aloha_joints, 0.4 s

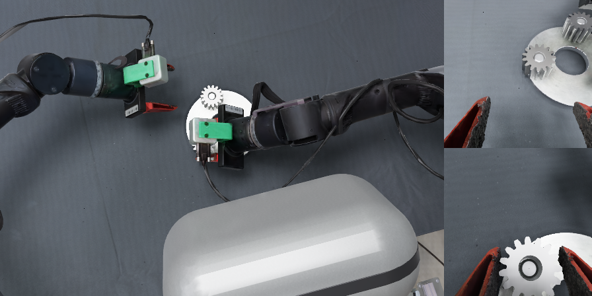R joints 6 150 -61 -52 -47 21, 346 26 38, 19 68 -71, 96 -27 0, 42. L joints -19 149 -97 -29 46 70, 456 61 67, -13 -77 -63, -99 16 0, 66. Camera 156 44 1018, 18 -5 -98, -26 -96 0
[-0.333, 2.603, -1.685, -0.514, 0.804, 1.221, 0.68, 0.102, 2.610, -1.061, -0.910, -0.822, 0.371, 0.43]

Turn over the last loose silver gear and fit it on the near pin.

[-0.333, 2.603, -1.685, -0.514, 0.804, 1.221, 0.68, 0.083, 2.621, -1.091, -0.914, -0.821, 0.359, 0.31]
